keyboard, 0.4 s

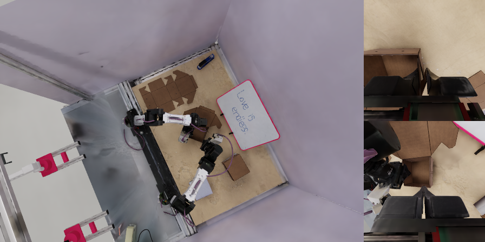R 153 1346 -8, 2 71 71, 88 32 -35, 0. L 44 1449 74, -17 90 -40, -93 -1 37, 20. Camera 1490, 0 100 9, 100 0 0

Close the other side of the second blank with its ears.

L> r1 x20
